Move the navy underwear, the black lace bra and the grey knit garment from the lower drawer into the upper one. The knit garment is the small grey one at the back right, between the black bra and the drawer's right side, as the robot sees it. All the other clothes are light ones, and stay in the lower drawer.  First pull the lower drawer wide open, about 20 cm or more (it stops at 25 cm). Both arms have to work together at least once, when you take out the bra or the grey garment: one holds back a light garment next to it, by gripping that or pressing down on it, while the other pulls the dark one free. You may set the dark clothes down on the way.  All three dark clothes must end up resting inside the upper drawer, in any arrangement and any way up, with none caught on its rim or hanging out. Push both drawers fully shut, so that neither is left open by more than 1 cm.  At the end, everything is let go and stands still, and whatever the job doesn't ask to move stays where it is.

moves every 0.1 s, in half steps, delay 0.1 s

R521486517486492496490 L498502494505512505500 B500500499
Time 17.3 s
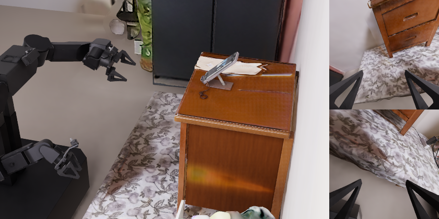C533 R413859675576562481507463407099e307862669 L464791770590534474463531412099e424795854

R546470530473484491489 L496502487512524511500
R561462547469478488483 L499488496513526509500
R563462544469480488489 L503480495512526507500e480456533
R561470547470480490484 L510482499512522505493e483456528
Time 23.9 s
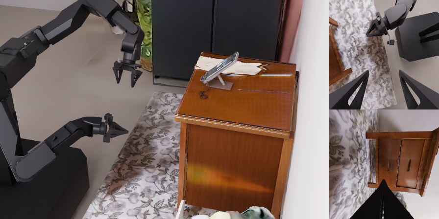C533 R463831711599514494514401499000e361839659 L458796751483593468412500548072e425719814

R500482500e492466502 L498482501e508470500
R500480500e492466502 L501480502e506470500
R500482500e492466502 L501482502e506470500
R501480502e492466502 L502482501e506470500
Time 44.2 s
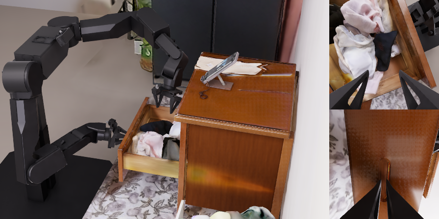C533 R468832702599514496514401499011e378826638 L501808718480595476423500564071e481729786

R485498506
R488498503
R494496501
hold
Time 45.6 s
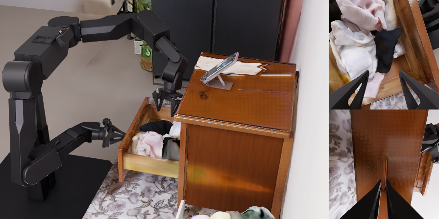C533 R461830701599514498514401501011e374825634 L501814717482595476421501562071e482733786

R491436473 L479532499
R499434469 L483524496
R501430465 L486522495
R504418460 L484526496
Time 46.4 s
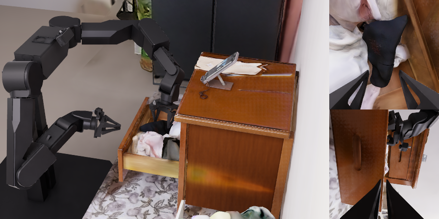C533 R456810690599517498517401501011e373818623 L498826717480595477422500563071e483742785

R508420459501498496495 L500512498
R511424460500500492500 L500508500
R520426458500498492496 L500510500
R530440455501492498500 L500510500
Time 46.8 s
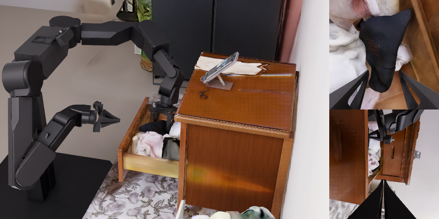C533 R457797683599516501516401500001e376811615 L498829717480595476423499563071e483744785

R533440452498496492500e518440448 L500510498
R541454451499494494500e512436450 L500506500
R549468459500488498500 L498504500
R557472440496496499500 L498504500
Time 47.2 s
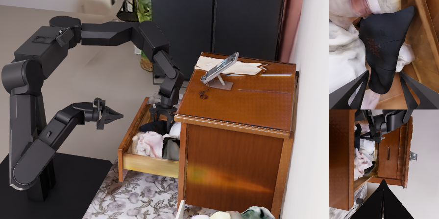C533 R462788677598514511514401500000e378801607 L498830717480595476423500563071e483745784

R541486457 L498504500
R536486464500500498500 L498504500
R536488472502496500500
R540486461498500500500
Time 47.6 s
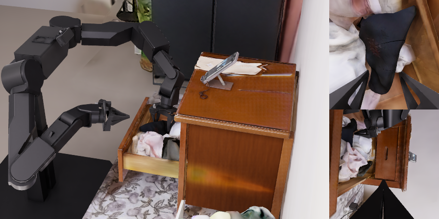C533 R468785672598514516514401502000e378794602 L498830717480595476422500563071e483745784

R535486467498500499500
R528488472500500500500
R526490473
R525488475502502500500
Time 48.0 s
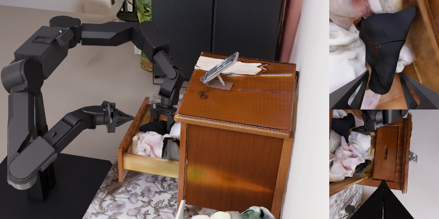C533 R472784669597515519514401503000e378791600 L498830717480595476422500563071e483745784

R523488478502500500500
R523490476500500500500
R522488474
R519490479
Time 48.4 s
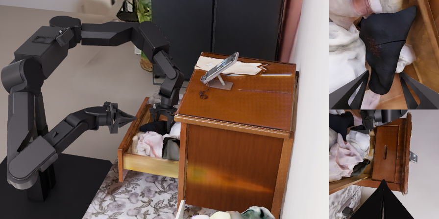C533 R475784667597515522514401504000e378789599 L498831717480595475422500563071e483745784

R515490484
R511490487
R512490489
R509492487
R512490489
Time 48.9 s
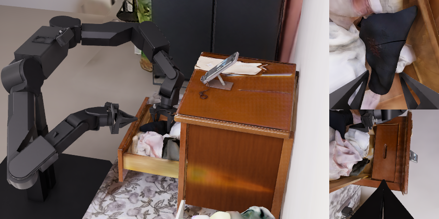C533 R475784666597515521514401504000e378789599 L498831717480595475422500563071e483745784

R508494490
R505494495
hold
hold
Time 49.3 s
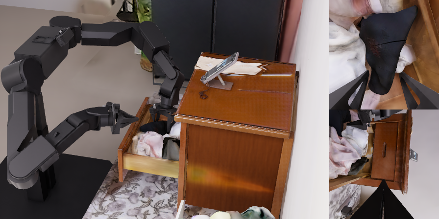C533 R476783665597514520514401503000e378789598 L498831717480595475422500563071e483745784

hold
L504500499500498500481
L510500498500498500481
L506498500502500501460
L501500504502502501460
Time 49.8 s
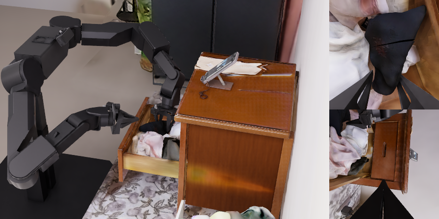C533 R477783665597514520514401503000e378789598 L500831715481595474421501562048e483745783

L497500505502502500460
L498500507502500500460
L497498505502500500460
L498478507500498502490
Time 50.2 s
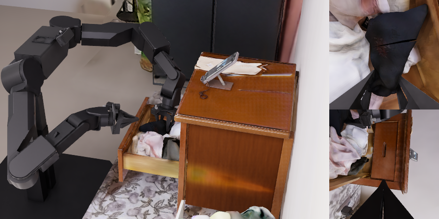C533 R477783665597514520514401503000e378789598 L500831715481595475422501562045e483745783

L498458507499496502490
L503438503496494501490
L505422503494494500490
L508402500491492498490
